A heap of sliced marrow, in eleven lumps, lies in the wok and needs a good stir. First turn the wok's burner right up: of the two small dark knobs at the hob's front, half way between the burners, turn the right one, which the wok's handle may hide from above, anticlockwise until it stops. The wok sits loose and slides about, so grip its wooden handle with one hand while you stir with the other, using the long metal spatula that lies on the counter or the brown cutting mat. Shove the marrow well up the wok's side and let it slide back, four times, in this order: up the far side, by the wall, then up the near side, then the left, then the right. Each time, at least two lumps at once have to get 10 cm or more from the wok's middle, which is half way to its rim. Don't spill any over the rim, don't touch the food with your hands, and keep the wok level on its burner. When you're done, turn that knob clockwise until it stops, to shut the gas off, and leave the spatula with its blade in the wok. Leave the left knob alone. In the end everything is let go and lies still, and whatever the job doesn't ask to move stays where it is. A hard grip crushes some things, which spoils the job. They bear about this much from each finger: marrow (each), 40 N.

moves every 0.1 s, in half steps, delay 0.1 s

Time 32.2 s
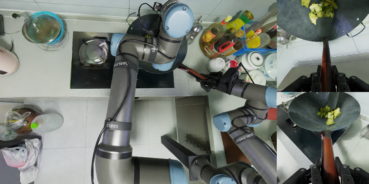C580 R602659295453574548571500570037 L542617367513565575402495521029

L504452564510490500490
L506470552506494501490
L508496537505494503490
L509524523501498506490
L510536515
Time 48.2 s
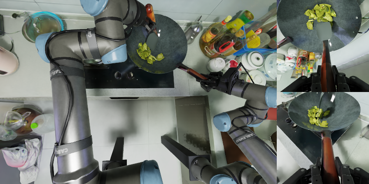C580 R602659295453574548571500570037 L523617347560570539448496585029

L399474501505536493490
L379484492511540494490
L382498481515538494490
L402528450529530494490
L423544429540524494490
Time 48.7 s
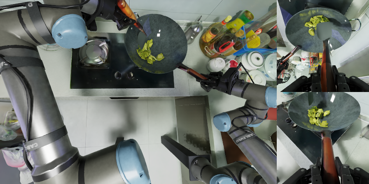C580 R602659295453574548571500570037 L500613344572564527473490596029

L449560427538518494490
L456554450529514492490
L476552489510512486490
L486546512498514484490
L502548540485516482490
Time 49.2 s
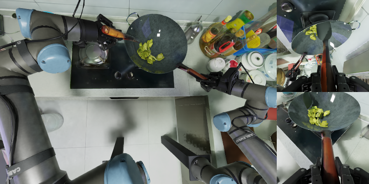C580 R602659295453574548571500570037 L489625333580552529485472595029

L507556547481516481490
L519556548481512479490
L524554539483510480490
L536548527487504482490
L544544522487502484490
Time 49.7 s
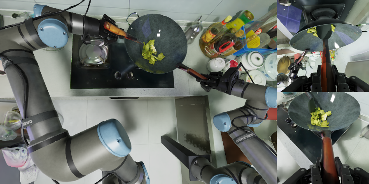C580 R602659295453574548571500570037 L492636342590542514491486599029

L552532506490494487490
L555524500493492491490
L557500489495486507490
L557480489496484517490
L561464489494480529490
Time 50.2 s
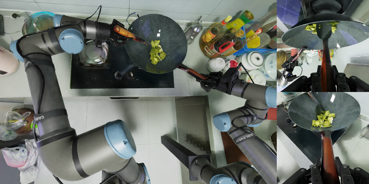C580 R602659295453574548571500570037 L504641344590539517485492599029

L564456492493478533490
L573444499490474538490
L578436505487470536490
L566426506486466526490
L549418505485464518490
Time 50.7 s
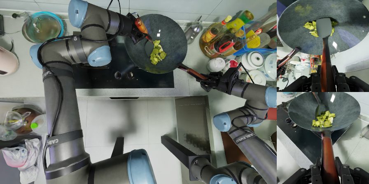C580 R602659295453574548571500570037 L520630343572563530467493594029

L520418483489462510490
L504426461493462507490
L488448447497468505490
L487462451498474502490
L490482471500486500490
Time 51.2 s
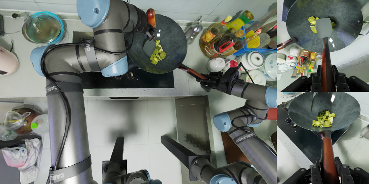C580 R602659295453574548571500570037 L523614337557570543443496582029

L494492487500494500490
hold
hold
hold
hold
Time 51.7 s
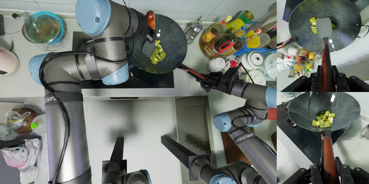C580 R602659295453574548571500570037 L522612334555571545440496580029

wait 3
L501506482501492496490
L504512461503486493490
L498520421506472483490
L493522400509464476490
L466536396509466466490
L446544411512476462490
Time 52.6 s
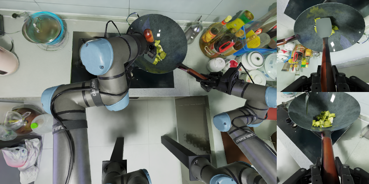C580 R602659295453574548571500570037 L521616320553562557426501567029

L433562431517486463490
L442570440523492466490
L460574462524496474490
L474574474523498476490
L491570495520500483490
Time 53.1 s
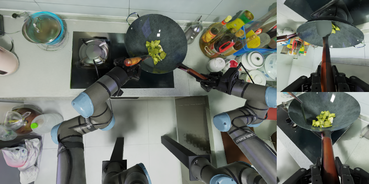C580 R602659295453574548571500570037 L509629306560539570422511561029

L499570506518502485490
L509562523517506489490
L517556530515508492490
L522544537516512496490
L524540539516514498490
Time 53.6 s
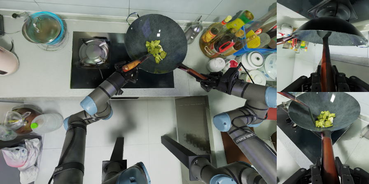C580 R602659295453574548571500570037 L510645310566521572425509565029

L523534543518520497490
L521530547518522497490
L517528556515524494490
L513526563512524488490
L512524565508522483490
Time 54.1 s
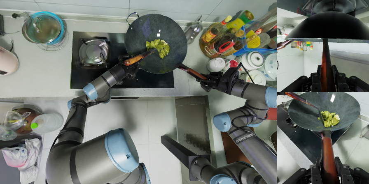C580 R602659295453574548571500570037 L514652321577509563436501577029

L514524565503518481490
L518516554501512482490
L525512545502508484490
L527504532502504486490
L525502529500502488490
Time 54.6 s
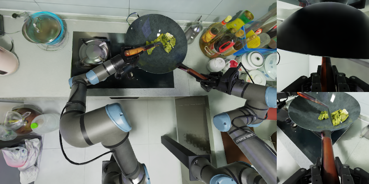C580 R602659295453574548571500570037 L517655333584497555446506584029

L519498521499502492490
L517498516499502494490
L511500506
L506502501
L504504497
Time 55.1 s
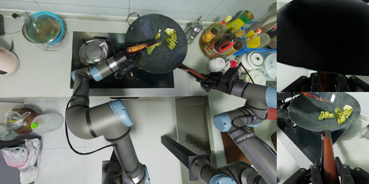C580 R602659295453574548572500570037 L520655338584491554447509584029

L504504497
L504504497
L502502500
hold
hold
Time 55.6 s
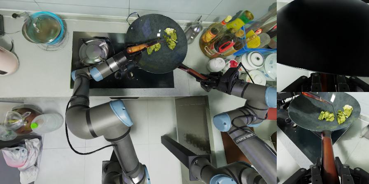C580 R602659295453574548572500570037 L520655338584491554447509584029

hold
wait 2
L498496488497496507490
L496492476496490513490
L497482466495486519490
L495474468497486521490
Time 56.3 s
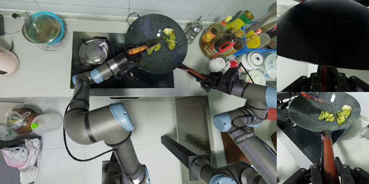C580 R602659295453574548571500570037 L521655335582497556444508582029

L500468474494488525490
L503464481494490527490
L511460492492494529490
L516458502490498528490
L522458511486502528490
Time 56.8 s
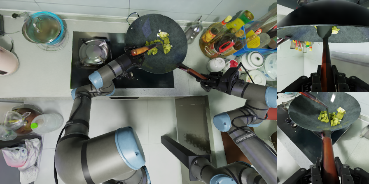C580 R602659295453574548571500570037 L522648331577516562437501578029

L523456517486502528490
L528456522484502531490
L530454526482502531490
L535452533479502534490
L538450537477502534490
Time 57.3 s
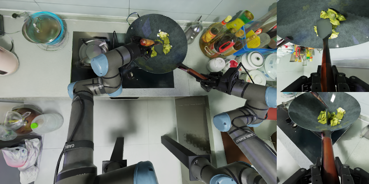C580 R602659295453574548571500570037 L528640336571542556438498579029

L545442542477500534490
L547438542477500534490
L546428540480500529490
L542428534483502523490
L532436524490500516490
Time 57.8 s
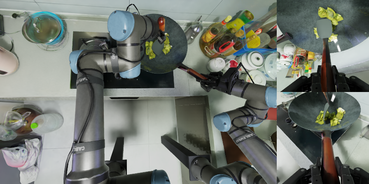C580 R602659295453574548571500570037 L538628344558567546440497580029

L523452517494500511490
L509476509497500505490
L501488506
hold
L496496501
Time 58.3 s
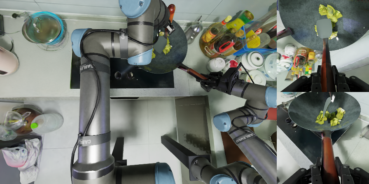C580 R602659295453574548571500570037 L543619348553574542440497580029

L498496500
L498496500
L498496500
L498496500
L498496500
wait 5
L508498511502500498490
L515498522503500495490
L529494542507500491490
L538496553508500489490
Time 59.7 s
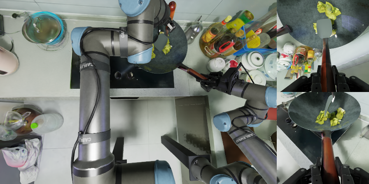C580 R602659295453574548571500570037 L544617350554572544440497580029

L541482561510500486490
L543474560510500486490
L541468557510502486490
L542472552508504487490
L536488539508506489490
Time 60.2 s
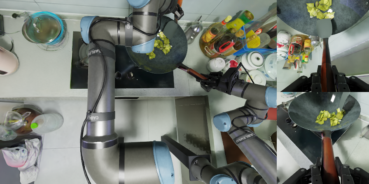C580 R602659295453574548571500570037 L553611363561562549440496580029

L535500529509506491490
L522526511509504495490
L512542500510502497490
L503552491506500497490
L501542492505500495490
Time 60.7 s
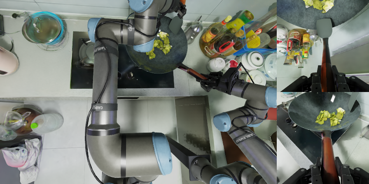C580 R602659295453574548571500570037 L558614368566554552442492581029

L497532490
L490526489
L483526482
L474534476
L465542469
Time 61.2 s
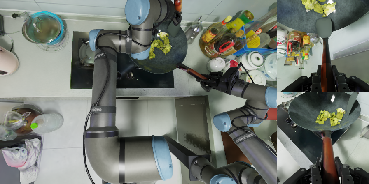C580 R602659295453574548571500570037 L557620365567552553442492581029

L460546465498500498490
L456546462
L451546459496500499490
L447540455
L444538452498500498490
